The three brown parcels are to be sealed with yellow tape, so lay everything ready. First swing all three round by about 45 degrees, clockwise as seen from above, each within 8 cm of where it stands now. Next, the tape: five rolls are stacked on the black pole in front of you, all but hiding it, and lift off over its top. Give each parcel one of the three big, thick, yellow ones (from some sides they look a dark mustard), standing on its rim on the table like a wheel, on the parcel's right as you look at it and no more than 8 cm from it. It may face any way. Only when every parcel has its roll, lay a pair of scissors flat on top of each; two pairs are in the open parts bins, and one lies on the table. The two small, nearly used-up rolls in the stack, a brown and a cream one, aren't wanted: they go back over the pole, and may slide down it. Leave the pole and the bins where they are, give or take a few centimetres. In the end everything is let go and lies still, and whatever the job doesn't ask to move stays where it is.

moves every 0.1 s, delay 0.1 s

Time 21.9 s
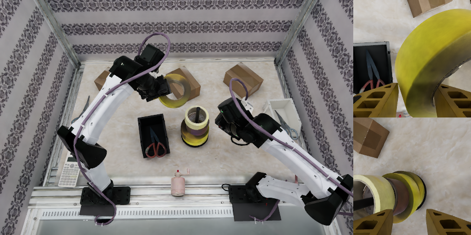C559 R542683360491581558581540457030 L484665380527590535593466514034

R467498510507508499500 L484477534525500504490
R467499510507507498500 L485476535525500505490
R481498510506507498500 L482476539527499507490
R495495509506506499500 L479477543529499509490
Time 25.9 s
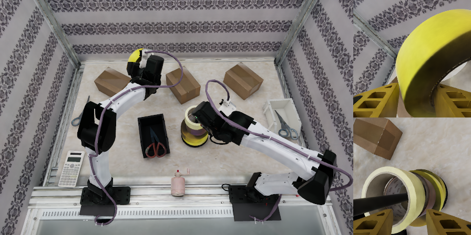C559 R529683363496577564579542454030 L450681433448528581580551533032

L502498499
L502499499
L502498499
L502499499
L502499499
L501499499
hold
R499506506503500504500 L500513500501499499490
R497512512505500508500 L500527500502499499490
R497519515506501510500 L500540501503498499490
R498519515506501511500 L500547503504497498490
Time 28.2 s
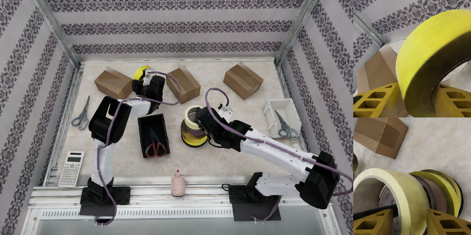C559 R527694367487572568574553458030 L450710433448527581580548535032

L500521499
L499521498
L499518498
L499516498
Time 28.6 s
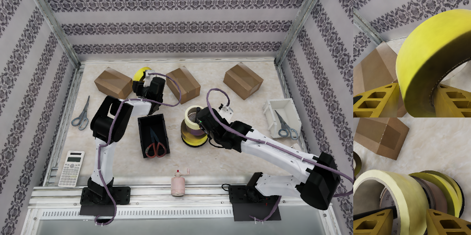C559 R527694368487571569573554458030 L450712433448526581580548535032

L500513499
L500513499
L499513499
L499513499
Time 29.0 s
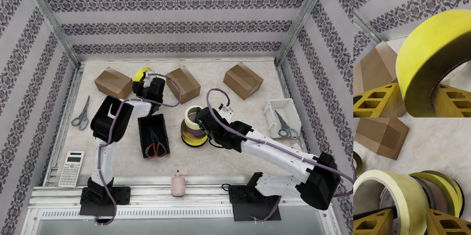C559 R527694368487571569573554458030 L450713433448526581580548536032

L500511498
L500506499
hold
hold
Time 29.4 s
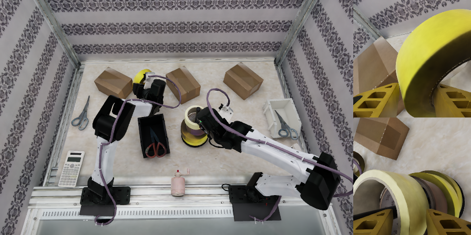C559 R527694368487571569573554458030 L449716433447526580580548537032

hold
R501500500500500500469 L501500499500500500521
R501500500500500500469 L501500500500500500521
R501503499499500499485 L500500500500500501518
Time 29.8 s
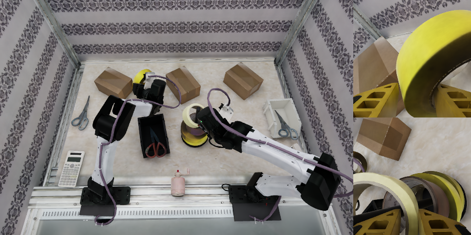C559 R527693368486570570572555459014 L450715433446525580580547539042

R501503499498500498488 L500505499497501502500
R500500500499500499488 L500507498495502502500
R499500501499500500488 L501507498495502502500
R498499501 L506504491495502502500
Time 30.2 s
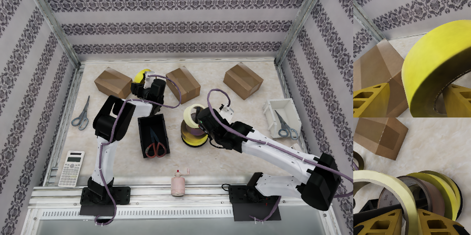C559 R527694367487571569573554458013 L450714433446523581580545541052

R498498502 L511501483495502502500
R499487500 L515488477496502502500
R500475498501500502490 L515473474
R499459498503500506490 L517459471498502495500
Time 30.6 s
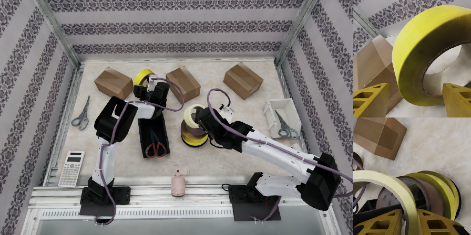C559 R528694367488572568574553458013 L454716429448526581580549536052

R498448499505500510490 L519454469498504490500
R506445495504501510490 L520467466496507486500
R514445492503502508490 L522484465493510484500
R515458491501503506490 L516500472491510487500
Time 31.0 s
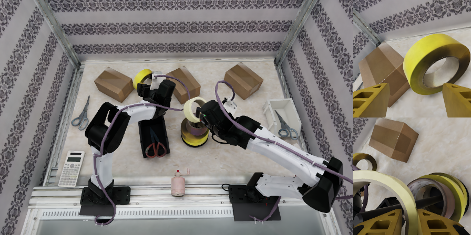C559 R528681367484569571570558460013 L462701421455529584586540532052

R525475486497504500490 L515507473490510488500
R534490481493505495490 L516505474490510487500
R540495479491506492490 L518500473491511486500
R542501477491507491490 L522495472492511484500
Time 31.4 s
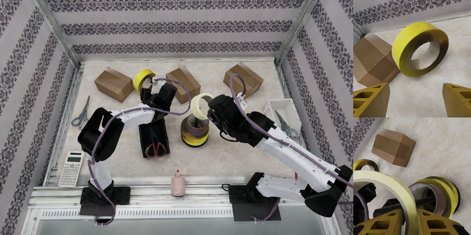C559 R535674365488571569570555455013 L467703414466540585592532522052

R542508477491508490490 L524494470492512483500
R538512479491508490490 L521497472492510485500
R534520482492508490490 L520499472490510486500
R532529485492509489490 L519499472490510486500
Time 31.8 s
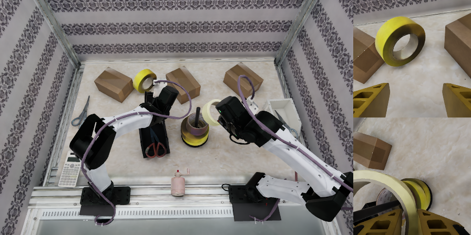C559 R545676359499579562573543447013 L475700407481548586598519511052

R533537485492509488490 L520499470489510486500
R533539486492510487490 L521497469489510485500
R533538487494510488490 L522497469488509485500
R532536488495509488490 L521498468488509485500
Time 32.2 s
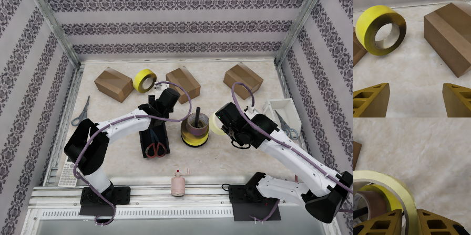C559 R552688355512584552574528438013 L481699400495556583600507501052

R532537489495509488490 L521497468487509486500
R530535490495509488490 L521495468487508485500
R529535492496509488490 L521494469487508485500
R527536493496509488490 L522492469486508485500
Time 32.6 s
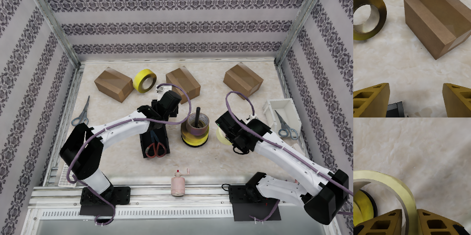C559 R561701351525587542572512432013 L488700392508564576600495494052

R527538494496508487490 L523489470486508485500
R527538494496508487490 L525486470487508485500
R522536496498506489490 L527482470487508484500
R516533499500505492490 L526480471487507484500
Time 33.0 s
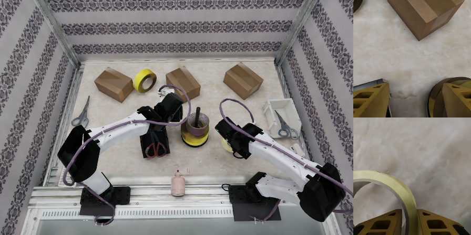C559 R567714348537587533568499427013 L493701384520572567598483489052

R511528500502504494490 L523480473488507484500
R509519502503504496490 L518482479490505487500
R508513502504503496490 L516482480491505488500
R508510502504503496490 L515482482492505489500
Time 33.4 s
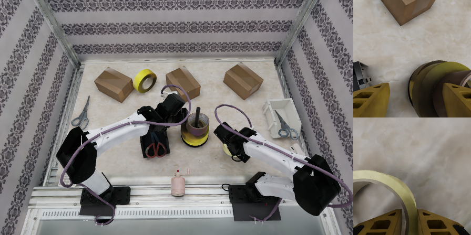C559 R569723347540586530567495426013 L499700378530576558595472487052

R508510500503502496490 L515481483493505490500
R509509499502502496490 L513481484495505490500
R509507498502502496490 L513480485495504491500
R509507498501502495490 L512480486496504491500
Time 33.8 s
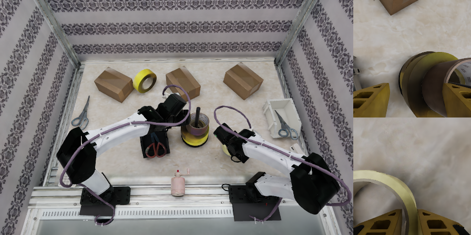C559 R569725348539586532567497426013 L502700375535578552593466487052

R509507497501502495490 L511480487496504491500
R510507497501502495490 L511480487496504491500
R510505497501502495490 L509480489497503492500
R510504496500502495490 L507480491498503493500
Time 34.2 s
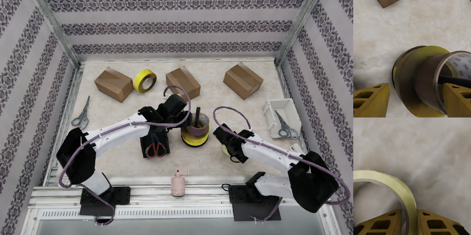C559 R569727349539586533567498425013 L504699372539578549592462487052

R510504495500502495490 L505480493499503494500
R511504494499502495490 L504481494499503495500
R511503494499502495490 L504481495499502495500
R511503494499502495490 L504481495499502495500
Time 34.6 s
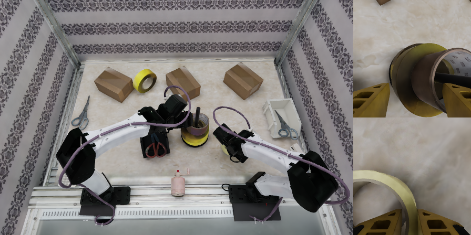C559 R569727349539586533566499425013 L505699371540578548591461487052

R511503494499502495490 L503482496500502495500
R510503493498502495490 L502489497500501497500
R508502493498501496490 L501497498
R508502494498500496490 L500502500
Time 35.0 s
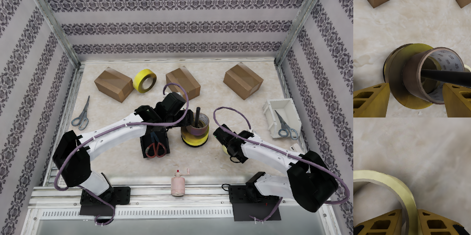C559 R569727349540585534565499424013 L506694370545576547589457485052

R507502494497500496490 L500504500
R507502494497500496490 L500503501
R507502494497500496490 L500503501
R507502494497500496490 L500503501
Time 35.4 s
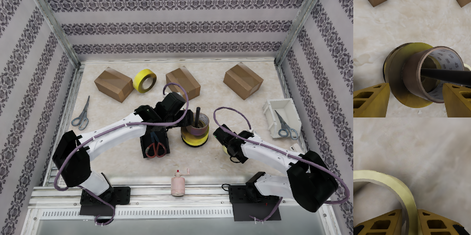C559 R569727349541585534565499424013 L506694370545576547589457485052

R507502494497500496490 L500503501
R506502494497500497490 L500503501
R505501494497499497490 L500503501
R505501494497499497490 L500502501
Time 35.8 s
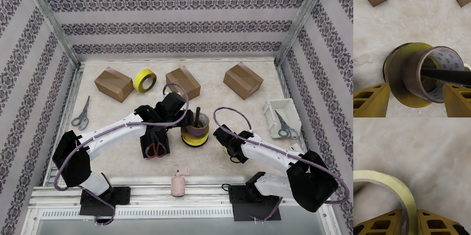C559 R570727349542584534565499424013 L506694370545576547589457485052

R505501494497499497490 L500502501
R505502494497499497490 L500502501
R505502494497499497490 L500502501
R505502494497499497490 L500502501
R505502494497499497490 L500502501
R505502494497499497490 L500502501
R505502494497499497490
R505502494497499497490
R505502494497499497490
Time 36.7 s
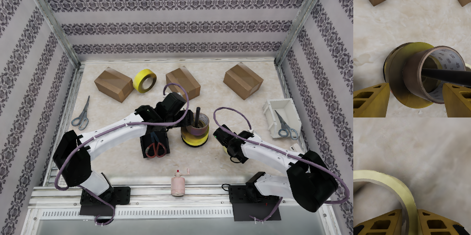C559 R570727349542584534564499424013 L506694370544577546589457485052

R505502494497499497490
R504502494497499497516 L500500501500500500473
R505502494497499497516 L500500501500500500473
R504501495497499498513 L500500501500500500486
R497498499
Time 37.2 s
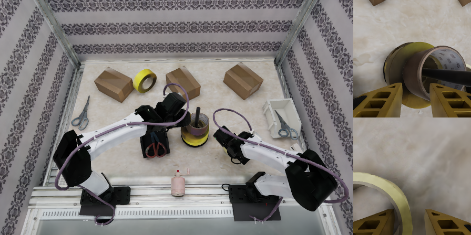C559 R572728348545583533564495424027 L506695370544577546589457486026

R495498500
R495498501
R495498501 L508504504500500495500
R495498501 L514510507499500491500
R495498501 L518516509498501488500
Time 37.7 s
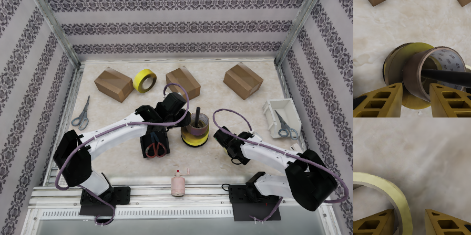C559 R572728347546583532565494424027 L507694371545576547589456485025

R495498502 L517524508497501487500
R495485502 L510527505497500491500
R495472503 L506526503498500493500
R495462506500501506500 L504516501499500495500
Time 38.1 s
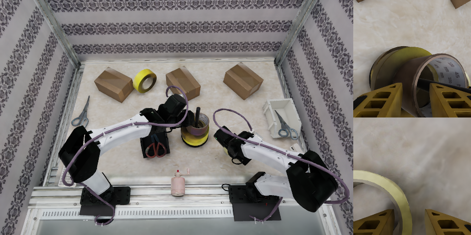C559 R572726347544584531565493424027 L511701373552573545585448486025

R497460505496501509500 L502509501500500496500
R498468503491502513500 L500506501
R497476501488501516500 L500505500
R494486500488499516500 L500505500
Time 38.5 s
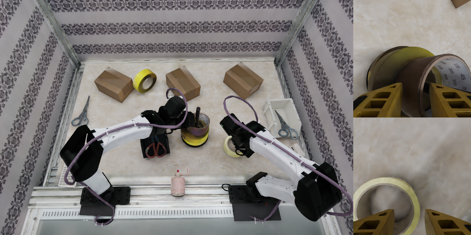C559 R571714349536589526562498422027 L512703373553572546584447486025

R492491501490497515500 L500505500
R490493503491497516500 L500504499
R489493505492498517500 L500503499
R488490508493498520500 L500502499
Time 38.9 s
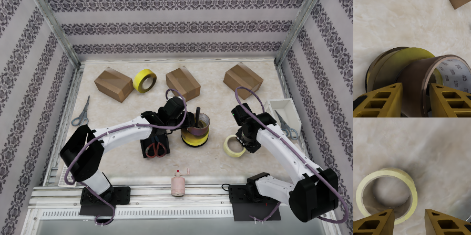C559 R571710349522596516561499421027 L512704373554570546583445486025

R487488510493498524500
R486486511496498526500
R485486512498497528500
R483486511502496529500
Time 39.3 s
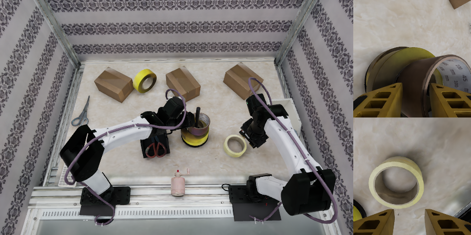C559 R571705350501600508558506419027 L512704373555570546582445486025

R483485512505496529500
R484489511505496521500
R485489512507496520500
R487488513508497519500
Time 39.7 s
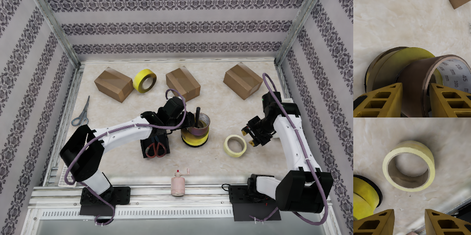C559 R569702351479597509555519419027 L512704373555570546582445486025

R490488515509499518500
R490487515509499518500
R490487515510499518500
R491486515510499518500
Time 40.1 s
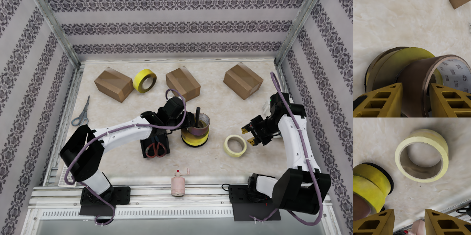C559 R567700352464592513551531420027 L512704373555570546582445486025

R491488514509498515500
R492491512507498511500
R493494511505498507500
R495496511504499505500
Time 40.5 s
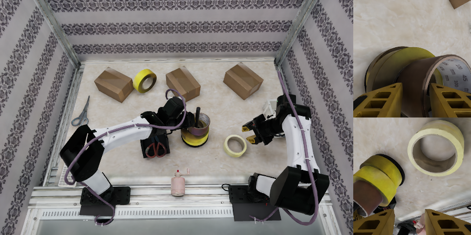C559 R566698353453587517547541422027 L512704373555570546582445486025

R497497511504500504500
R498497510504500503500
R499497510504500502500
R500498509504500501500
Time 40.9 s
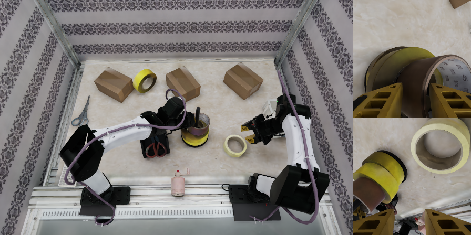C559 R565697353450585517546543422027 L512704373555570546582445486025

R501499508503500500500
R502499506
R502500504
R501500502
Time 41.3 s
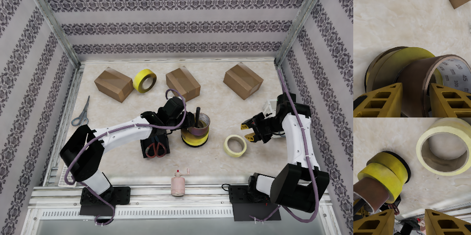C559 R565697355449584519545545423027 L512704373555570546582445486025

hold
hold
hold
hold
R500501499500500500522 L499501499499500501475
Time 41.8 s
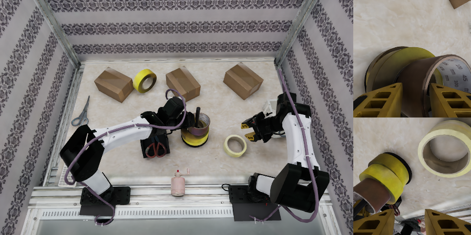C559 R565697356450584520545545423027 L512704373555570546582445486025

R500500499500500500522 L499501499499500501475
R500501499500500500511 L499499500500500500492
L500498500500500500494
L500498500500500500494
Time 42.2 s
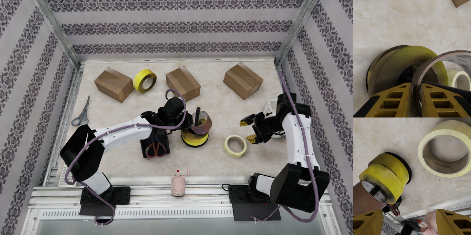C559 R565697356450584520545545423049 L511704373554571545583445487008

L500498500500500500494
L500498500
L500498501
L501498500
L500498501
L500498501
L500498501
L495488501
L489478501
L490463502
L493447504503500498494
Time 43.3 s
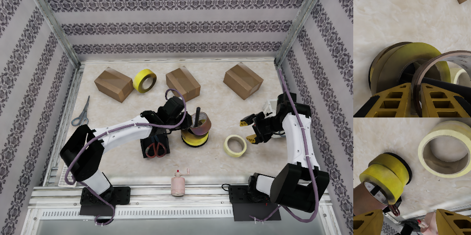C559 R565697356450584520545546423049 L510705372553574542584447489008

L498441503505500496494
L499437503504501490494
L497440501502500485494
L497453501501500487494
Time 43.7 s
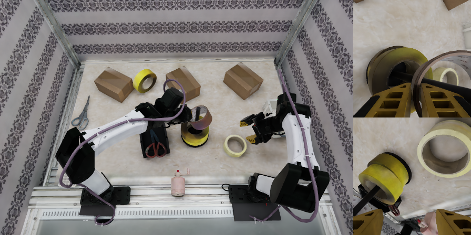C559 R565697356450584520545545423049 L510692373555572542582444489008

R488502500500500499500 L495449501501500484494
R476504501499500498500 L494443500500501481494
R476504501 L494447501501501482494
R473506504498502497500 L485452500504503490494
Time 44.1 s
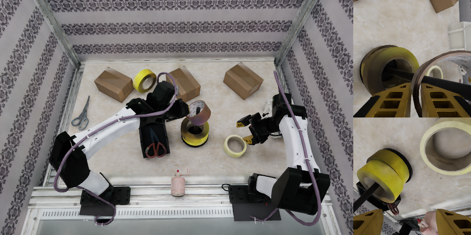C559 R560697355449584519548546425049 L507684373562568539576435492008

R471508507498504496500 L477462497507506499494
R465510507498504495500 L469469496508508505494
R464509509500506496500 L465473495510509509494
R464509512501508497500 L464476494511510511494
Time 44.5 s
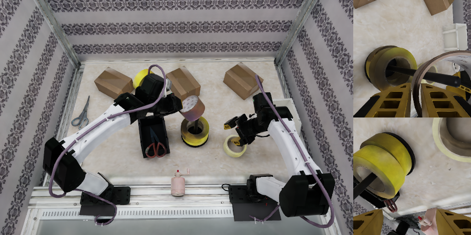C559 R550699354449585515551544426049 L501677373564567537575434491008

R464509514501509498500 L465479493511510512494
R462508515502510500500 L468480493510510511494
R461509516502510500500 L472479494510509510494
R460511517502509501500 L475479495510508509494
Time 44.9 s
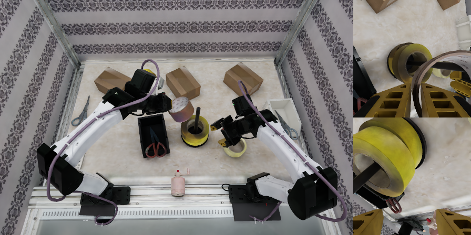C559 R535702354449585515551544426049 L490675372557574535582445482008

R473508517502509500500 L477478495510507508494
R487505516502509499500 L477478496510506507494
R496503514502508499500 L471475497511507510494
R498503511502505498500 L466474497511507511494
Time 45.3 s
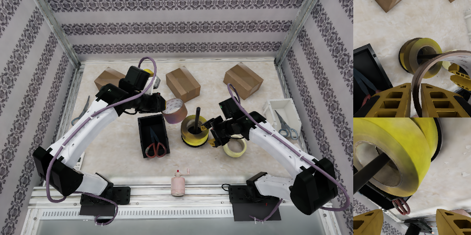C559 R527703355448584517547545424049 L484673371553578534585453475008

R498504508501504498500 L469475498511506511494
R499504507501503497500 L471479497510506510494
R499504506501502498500 L475482496509506510494
R500502504 L476483497508505509494
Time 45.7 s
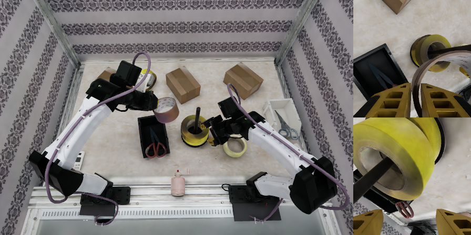C559 R527704357449584519546545423049 L477668370548581534587462469008

R500500503 L479483498508504508494
L481485499508504507494
L483487499507503507494
L483488500507503506494
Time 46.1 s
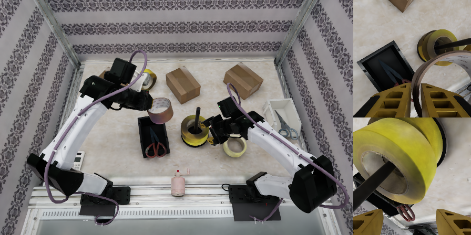C559 R527704358450584521545545423049 L472666369545583534588468464008

L484487501507502506494
L484488502507502506494
L488488502507502504494
L491490502506501503494
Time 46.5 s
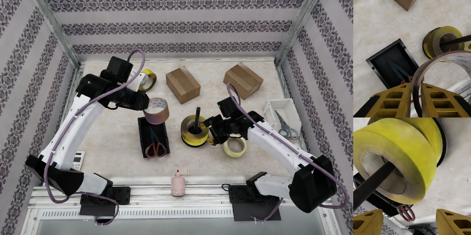C559 R527704358450584520545545423049 L469665369542584534588472462008

L493492502505500503494
L494491503506500502494
L494491503506500502494
L495492504506500502494
